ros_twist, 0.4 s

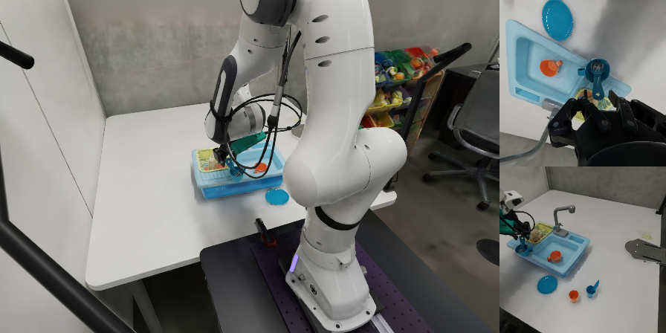R 525 80 171, 22 5 -98, -38 92 -4, 55. Camera -328 317 796, 75 -29 -59, -36 -93 0

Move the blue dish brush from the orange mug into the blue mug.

twist: {linear: {x: -0.028, y: -0.007, z: 0.127}, angular: {x: -0.01, y: 0.01, z: 0.00}}
gripper: {position: 0.081}
